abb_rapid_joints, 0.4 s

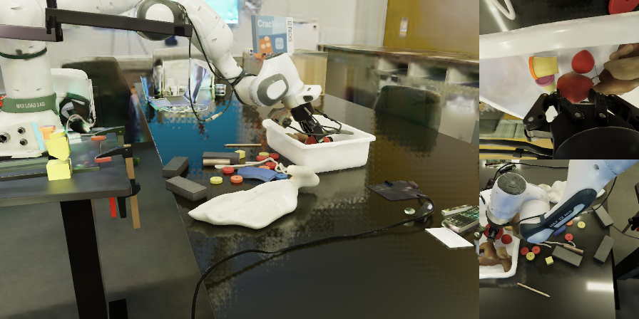R joints 3 77 -1 -58 -10 164 15, 864 31 61, 49 -4 -87, 6 100 -1, 66. Camera 195 -1127 463, 30 90 -33, 95 -31 0
MoveAbsJ [2.6,77.1,-1.1,-57.7,-10.3,164.1,15.1], vmax, fine, tool0;
g_MoveTo 66.2;

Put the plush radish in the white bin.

MoveAbsJ [2.0,78.2,-0.4,-56.2,-10.5,163.6,14.8], vmax, fine, tool0;
g_MoveTo 26.8;
